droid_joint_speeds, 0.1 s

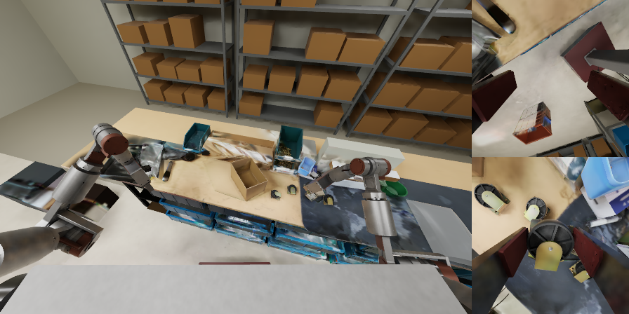R joints 119 -69 -91 -90 30 100 -29, 505 -392 115, 32 15 -94, 53 -84 4, 49. L joints -116 -71 119 -111 -36 121 2, 465 411 199, -1 -4 -100, -69 -72 3, 84. Torso joints 364. Base. Camera 63 0 830, 67 -1 -74, 0 -100 1

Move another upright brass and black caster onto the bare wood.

[0.41, -0.48, -0.40, 0.76, -0.51, -0.35, 0.61, 0.91, 0.00, 0.00, 0.00, 0.00, 0.00, 0.00, 0.00, 0.00, 0.000, 0.000, 0.000, 0.00]
